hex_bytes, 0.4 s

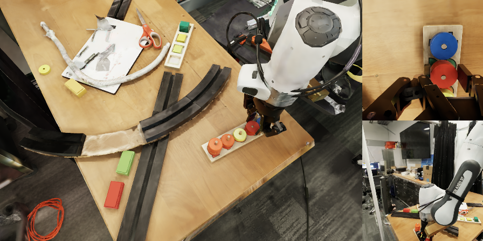R 206 598 295, 1 100 0, 47 0 -88, 36. Camera 635, 0 89 46, 100 0 0

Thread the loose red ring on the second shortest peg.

7F280C829800800800FF9
